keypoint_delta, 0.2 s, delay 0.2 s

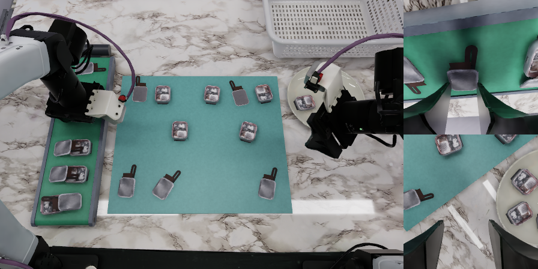R 238 593 266, -53 78 35, 57 2 82, 59. L -296 665 341, 0 100 0, -15 -1 -99, 34. Camera 704, 1 92 40, 100 -1 0

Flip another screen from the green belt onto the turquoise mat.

R502508504474474482463482499 L486467498535498510531496489
